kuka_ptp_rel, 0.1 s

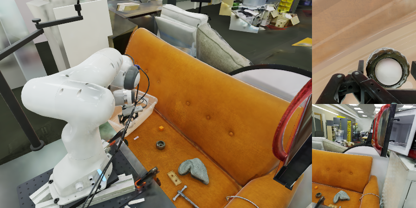R joints 39 92 13 -64 -28 144 -18, 385 448 16, -8 -14 -99, -99 16 5, 74. Camera -60 -482 1030, 46 63 -63, 81 -59 0

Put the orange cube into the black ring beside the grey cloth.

PTP_REL {A1 -0.08, A2 -0.64, A3 0.00, A4 -0.77, A5 -0.06, A6 0.12, A7 0.15}
GRIP(74.9)
